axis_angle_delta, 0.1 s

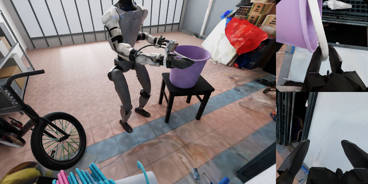R 476 -144 913, 98 11 16, 6 -95 30, 83. L 133 351 803, 97 22 -8, 7 7 100, 15. Camera 618 -656 1147, -49 61 -62, 77 63 0

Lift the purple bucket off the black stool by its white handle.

right position: 0.0 0.0 0.0
left position: 2.2 2.2 6.7; rotation: 0.76 -0.64 0.13 11.3; gripper: 1.4
